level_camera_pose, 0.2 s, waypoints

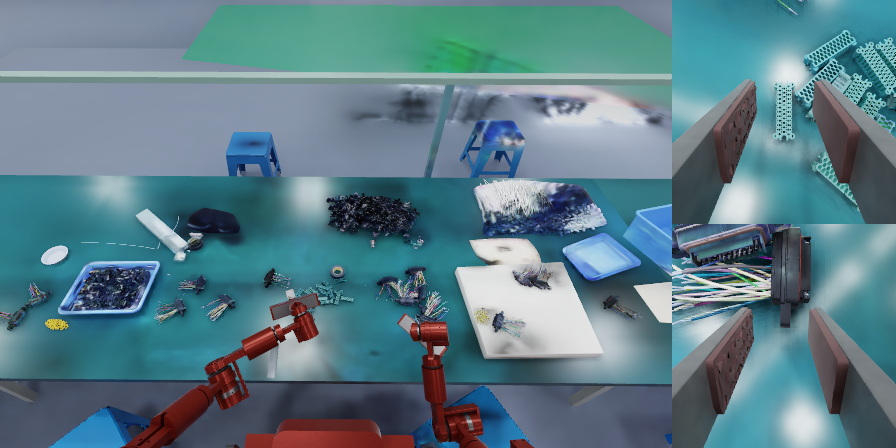R 326 1200 536, 33 88 33, 70 1 -71, 31. L -169 1188 668, -20 82 54, 94 0 35, 32. Camera 1259, 0 74 67, 100 0 0
R581800384533588533570501429031 L458797417480582554594500535032

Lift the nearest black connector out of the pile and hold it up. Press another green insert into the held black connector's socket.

R582801383534588532567501426032 L459797417480582554594500535032
